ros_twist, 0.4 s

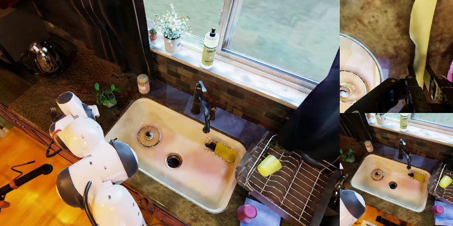R 333 627 14, 7 0 -100, -11 99 0, 19. Camera 78 -28 1074, 46 29 -84, 54 -84 0

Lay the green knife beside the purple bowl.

twist: {linear: {x: 0.001, y: 0.000, z: 0.002}, angular: {x: 0.00, y: -0.01, z: 0.00}}
gripper: {position: 0.034}
